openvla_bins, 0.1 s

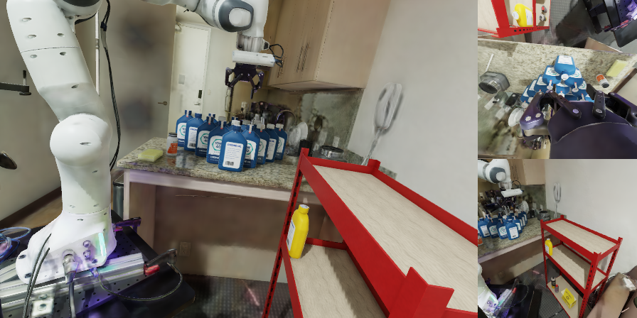R 9 -243 913, -13 81 58, -99 -5 -14, 74. Camera 342, 15 -95 -27

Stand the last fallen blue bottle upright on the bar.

128 128 128 128 128 128 218
